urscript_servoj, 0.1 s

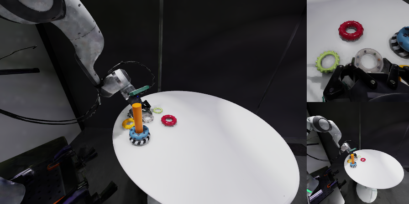R joints 10 40 6 -107 -62 122 -38, 602 9 14, 12 -70 -70, -99 -17 0, 82. Camera 255 -416 428, 60 64 -48, 72 -69 -2
servoj([0.1681, 0.6959, 0.1031, -1.8744, -1.0769, 2.1259, -0.6623])
rq_move(16)

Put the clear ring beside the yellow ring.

rq_move(0)
